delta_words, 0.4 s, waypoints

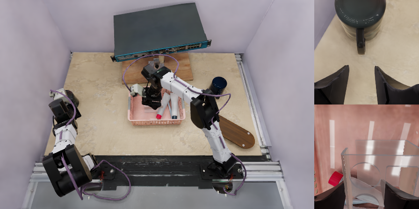R -9 903 501, -33 94 -8, -10 5 99, 50. L -433 884 437, -37 59 72, 89 0 46, 42. Camera 970, 1 88 48, 100 -1 0

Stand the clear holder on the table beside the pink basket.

R left 22 down 1 near 4 tipaway 2 cw 4 close 16 L right 0 tipaway 0 open 1
